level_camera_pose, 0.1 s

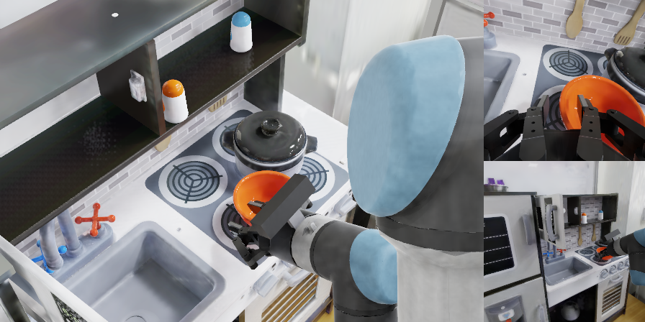R 10 736 549, -54 54 65, 66 -20 72, 36. Camera 782, 0 74 67, 100 0 0
R502684387446554565566480572036

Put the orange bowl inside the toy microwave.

R502684388446554565567480572036
